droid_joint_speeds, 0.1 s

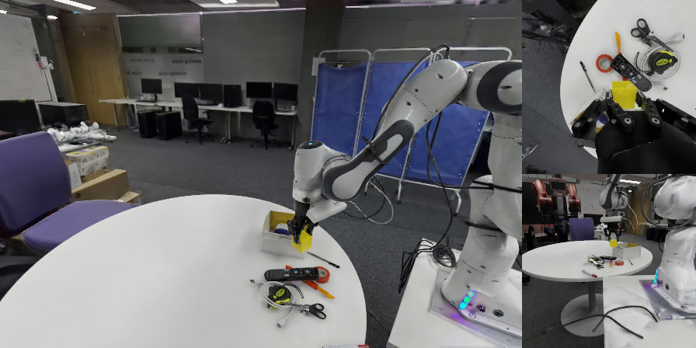R joints 23 10 2 -131 -6 140 47, 480 214 157, 0 -7 -100, 29 95 -7, 51. Camera 147 882 681, 58 -73 -37, -77 -63 4

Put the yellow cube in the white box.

[-0.14, 0.10, -0.07, 0.13, -0.16, -0.02, -0.62, 0.88]
